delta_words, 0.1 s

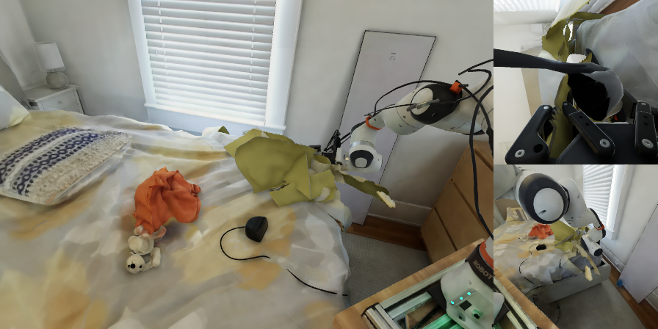R 278 660 1045, -90 20 37, 16 98 -15, 68. Camera 712, 2 56 83, 100 -4 0

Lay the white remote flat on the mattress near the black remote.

R left 4 up 1 away 9 tipnear 2 tipleft 1 open 9
